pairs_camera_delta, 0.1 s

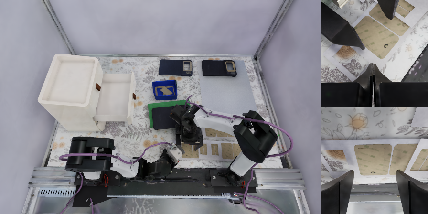R 130 191 953, 3 52 85, 100 0 -4, 69. L 78 232 936, 71 -30 63, 63 68 -38, 0. Camera 951, -1 -51 -86

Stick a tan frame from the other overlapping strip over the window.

R: position x=-1 y=+4 z=+14 rotation rx=+0.4 ry=-0.1 rz=+0.8 grip=+1 | L: position x=+4 y=+3 z=+9 rotation rx=-0.3 ry=+1.1 rz=-0.8
